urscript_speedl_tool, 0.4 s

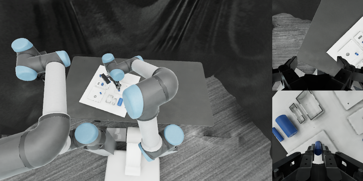R -133 991 548, 13 97 -19, -56 23 79, 15. L -521 783 493, 0 100 0, 91 0 41, 85. Camera 1056, 1 89 46, 100 -1 0

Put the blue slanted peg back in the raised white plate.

speedl(in_tool([0.000, -0.010, 0.007, -0.30, 0.01, 0.00]), a=5) # right
rq_move(255) # right
speedl(in_tool([0.000, 0.000, 0.000, 0.00, 0.00, 0.00]), a=5) # left
rq_move(1) # left
